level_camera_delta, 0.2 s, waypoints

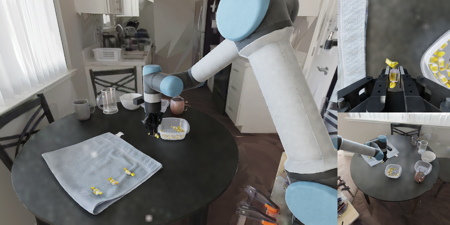R -66 465 818, 0 100 -1, 61 0 79, 14. Camera 551, 0 41 91, 100 -1 0

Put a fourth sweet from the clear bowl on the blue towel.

R462503388501505500486
